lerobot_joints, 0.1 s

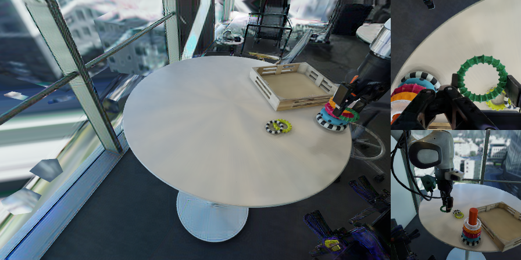R joints -10 -4 1 -148 2 144 7, 433 -67 156, -1 2 -100, 28 96 1, 61. Camera 284 514 502, 61 -34 -72, -49 -87 1
{"j1.pos": -10.3, "j2.pos": -3.7, "j3.pos": 1.3, "j4.pos": -148.2, "j5.pos": 1.9, "j6.pos": 144.5, "j7.pos": 6.9, "grip.pos": 69}

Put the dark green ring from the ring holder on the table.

{"j1.pos": -9.2, "j2.pos": 1.4, "j3.pos": 2.6, "j4.pos": -150.2, "j5.pos": 0.6, "j6.pos": 152.0, "j7.pos": 11.8, "grip.pos": 24}
